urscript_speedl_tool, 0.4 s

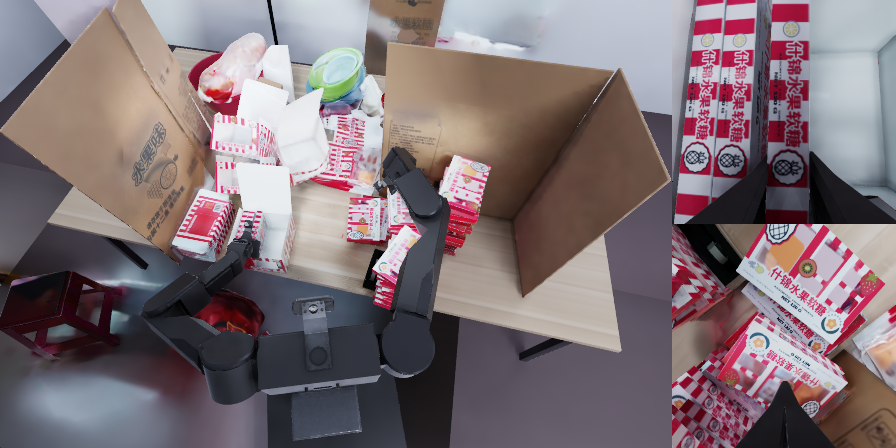R 187 1103 779, -11 99 -7, -55 0 83, 0. L -361 1266 646, 3 84 54, 99 5 -12, 25. Camera 1390, -2 86 51, 100 2 0

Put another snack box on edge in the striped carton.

speedl(in_tool([-0.002, -0.002, 0.000, -0.01, 0.01, 0.01]), a=5) # right
rq_move(254) # right
speedl(in_tool([-0.005, 0.000, 0.010, -0.04, 0.01, -0.02]), a=5) # left
rq_move(157) # left
